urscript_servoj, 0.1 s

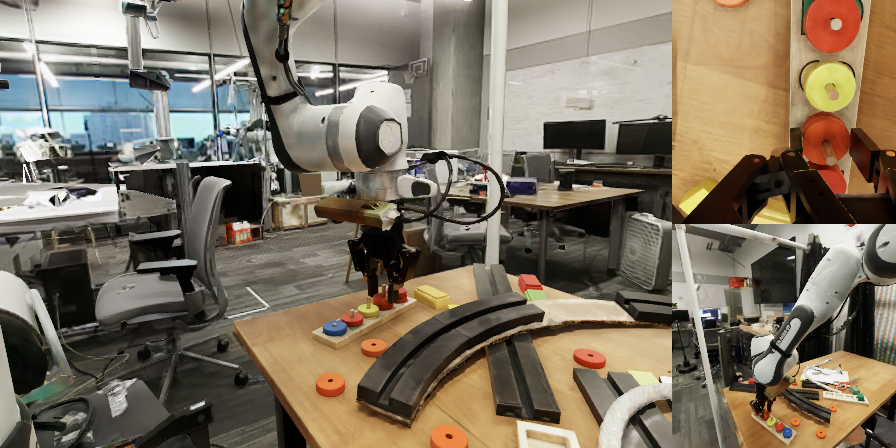R joints 16 26 1 -122 -2 149 12, 551 165 39, 0 -1 -100, -12 99 -1, 36. Camera 68 -301 305, 62 76 -21, 77 -64 -2
servoj([0.2785, 0.4539, 0.0120, -2.1373, -0.0325, 2.6036, 0.2012])
rq_move(144)

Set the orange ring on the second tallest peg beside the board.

servoj([0.2836, 0.4319, 0.0096, -2.1423, -0.0366, 2.5778, 0.2073])
rq_move(255)
